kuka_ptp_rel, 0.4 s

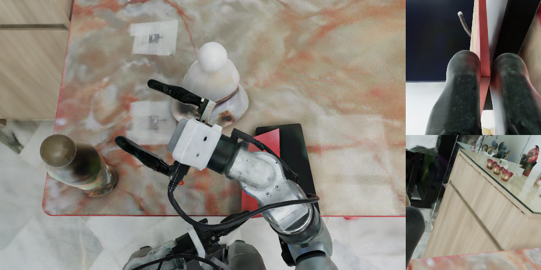R joints -33 -17 7 -44 20 51 26, 292 27 619, 55 83 8, 78 -54 33, 77. L joints -2 16 -49 4 88 -23 15, 173 -120 363, 34 -94 -6, -4 5 -100, 5. Camera 100 -35 1041, 34 -4 -94, -13 -99 -1

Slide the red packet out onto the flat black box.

R: PTP_REL {A1 1.17, A2 -1.22, A3 -4.19, A4 -0.47, A5 1.02, A6 -1.05, A7 1.56}
R: GRIP(78.0)
L: PTP_REL {A1 -1.01, A2 -3.43, A3 -1.04, A4 3.57, A5 1.21, A6 1.52, A7 0.03}
L: GRIP(0.0)
